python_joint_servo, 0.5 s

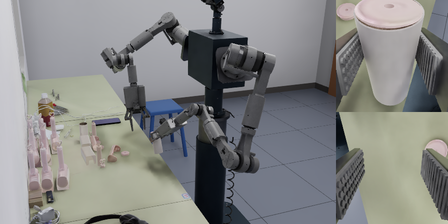R joints -35 84 45 -102 61 104 5, 348 -78 139, -5 12 -99, 98 -17 -7, 48. L joints 69 89 -26 -121 -6 62 -23, 285 3 110, 26 -72 -65, -94 -34 0, 41. Torso joints 102. Base. Camera 771 1597 846, -30 -89 -34, -95 32 0
right.servo_j([-0.614, 1.460, 0.783, -1.787, 1.068, 1.821, 0.080])
right.gripper.move(0.048)
left.servo_j([1.199, 1.553, -0.456, -2.109, -0.106, 1.076, -0.398])
left.gripper.move(0.041)
torso.move(0.102)
base.move(0.000, 0.000, 0.000)

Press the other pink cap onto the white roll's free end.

right.servo_j([-0.616, 1.435, 0.748, -1.733, 1.051, 1.792, 0.037])
right.gripper.move(0.053)
left.servo_j([1.203, 1.550, -0.456, -2.106, -0.104, 1.069, -0.397])
left.gripper.move(0.030)
